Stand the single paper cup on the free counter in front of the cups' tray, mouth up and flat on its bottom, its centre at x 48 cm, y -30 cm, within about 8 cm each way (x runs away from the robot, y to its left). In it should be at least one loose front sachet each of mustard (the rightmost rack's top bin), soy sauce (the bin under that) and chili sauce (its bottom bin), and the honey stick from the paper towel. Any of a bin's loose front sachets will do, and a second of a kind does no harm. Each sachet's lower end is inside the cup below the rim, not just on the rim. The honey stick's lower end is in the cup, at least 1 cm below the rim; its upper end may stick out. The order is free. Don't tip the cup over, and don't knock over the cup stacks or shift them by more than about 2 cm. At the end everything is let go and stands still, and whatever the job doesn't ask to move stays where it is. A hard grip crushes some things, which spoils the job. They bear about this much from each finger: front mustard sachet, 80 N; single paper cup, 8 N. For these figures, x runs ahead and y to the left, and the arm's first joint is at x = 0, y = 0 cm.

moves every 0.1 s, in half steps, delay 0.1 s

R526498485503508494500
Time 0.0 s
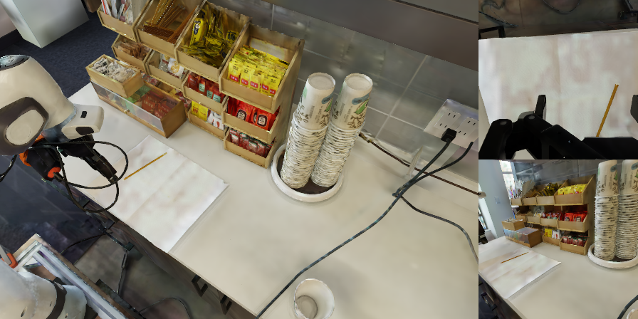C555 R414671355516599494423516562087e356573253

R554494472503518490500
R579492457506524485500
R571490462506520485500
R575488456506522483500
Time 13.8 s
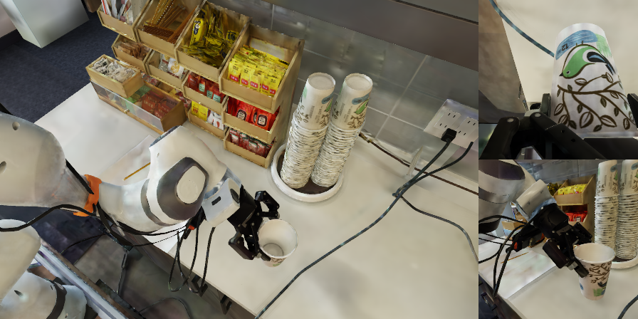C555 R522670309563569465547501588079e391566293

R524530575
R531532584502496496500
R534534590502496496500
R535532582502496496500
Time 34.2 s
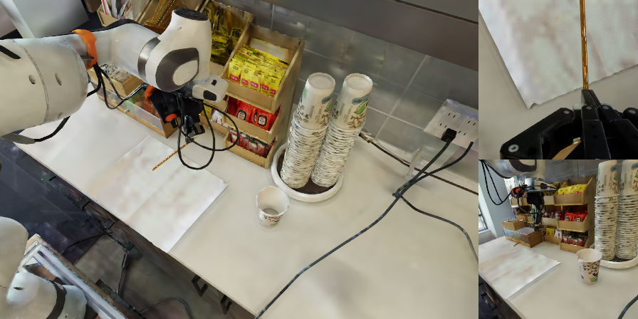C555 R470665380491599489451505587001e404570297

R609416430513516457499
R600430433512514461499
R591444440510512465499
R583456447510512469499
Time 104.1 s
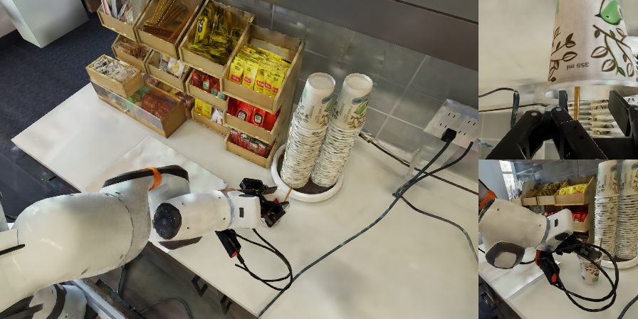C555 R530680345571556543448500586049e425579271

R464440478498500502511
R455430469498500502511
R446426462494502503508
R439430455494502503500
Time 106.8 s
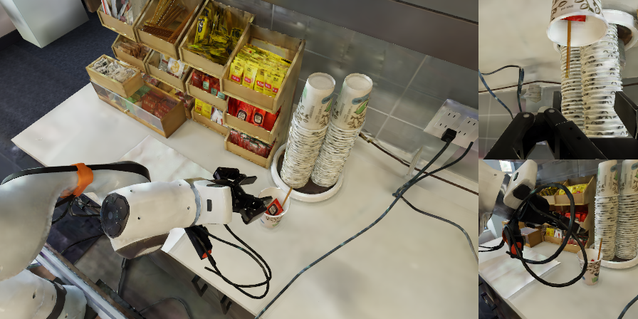C555 R516656336570557543448500585060e393567265

R506498501
R506496501
R504496500
R504496500
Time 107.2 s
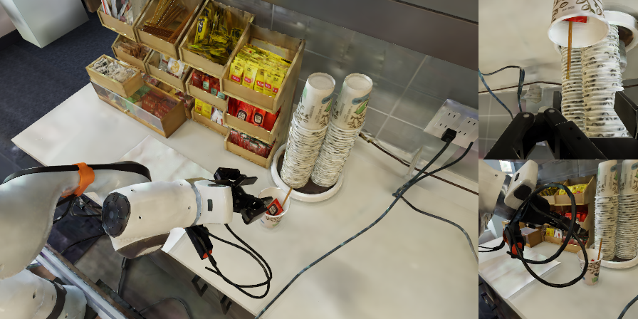C555 R516656336571557542448501585060e393567265

hold
hold
hold
hold
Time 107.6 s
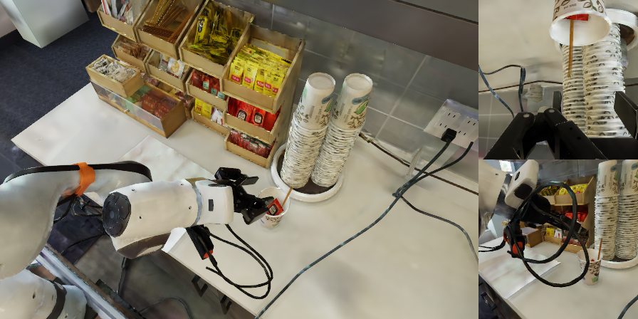C555 R517656336571557542449500586060e393567265

hold
hold
hold
hold
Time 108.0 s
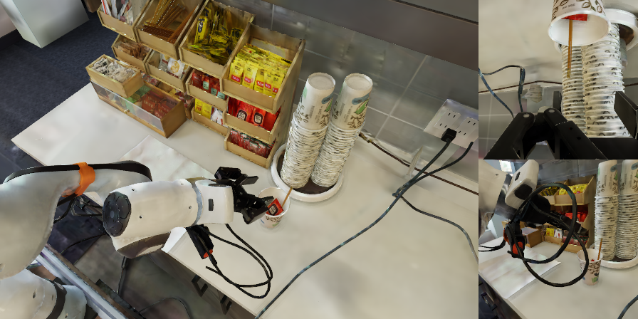C555 R517656336571557542449500586060e393567265

hold
hold
hold
hold
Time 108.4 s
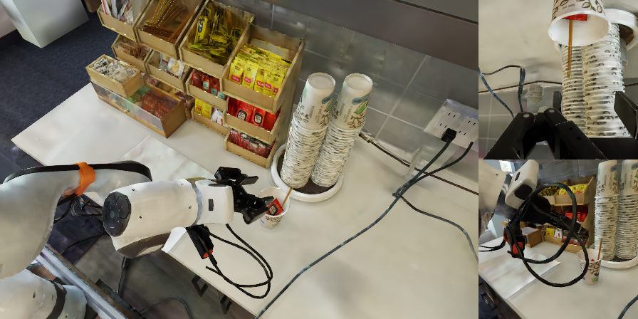C555 R517656336571557542449500586060e393567265

hold
hold
hold
hold
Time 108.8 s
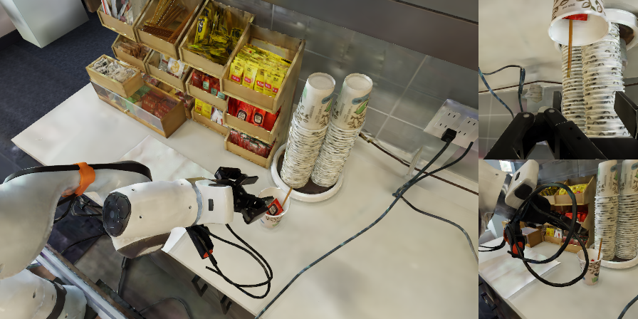C555 R517656336571557542449500586060e393567265

done
